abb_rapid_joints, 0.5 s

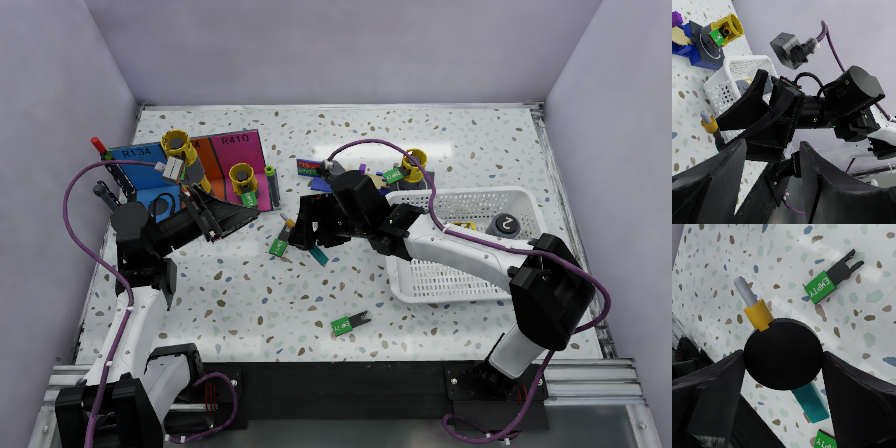R joints 49 94 66 -8 -8 35, 262 76 157, 40 70 -59, 45 -71 -54, 59. L joints 7 54 26 28 61 -64, 255 170 261, 58 -81 0, -36 -25 90, 45. Camera -165 19 967, 49 -1 -87, -1 -100 0
T_ROB_R: MoveAbsJ [49.3,94.4,65.8,-7.6,-8.0,34.5], vmax, fine, tool0;
T_ROB_R: g_MoveTo 59.4;
T_ROB_L: MoveAbsJ [7.2,53.5,25.9,28.3,61.5,-64.1], vmax, fine, tool0;
T_ROB_L: g_MoveTo 45.2;

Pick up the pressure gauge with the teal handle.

T_ROB_R: MoveAbsJ [44.1,85.9,56.0,10.5,-5.9,57.3], vmax, fine, tool0;
T_ROB_R: g_MoveTo 44.2;
T_ROB_L: MoveAbsJ [-5.3,68.9,16.5,65.1,47.5,-81.6], vmax, fine, tool0;
T_ROB_L: g_MoveTo 44.9;
